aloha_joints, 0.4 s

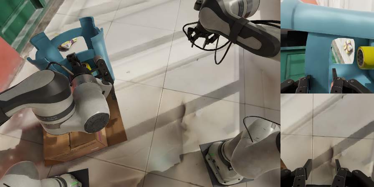R joints 39 -13 -27 -112 -5 101 35, 493 -371 515, 0 0 -100, -37 -93 0, 50. L joints -77 -30 17 -136 82 104 -14, 446 184 622, 90 25 -36, -34 -10 -93, 39. Camera -1 -12 1166, 42 -5 -91, -19 -98 -4
[-1.337, -0.523, 0.289, -2.375, 1.424, 1.820, -0.244, 0.44, 0.678, -0.224, -0.471, -1.960, -0.093, 1.761, 0.603, 0.57]

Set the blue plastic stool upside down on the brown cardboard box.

[-1.283, -0.626, 0.242, -2.435, 1.383, 1.707, -0.229, 0.00, 0.679, -0.223, -0.471, -1.961, -0.093, 1.761, 0.603, 0.57]
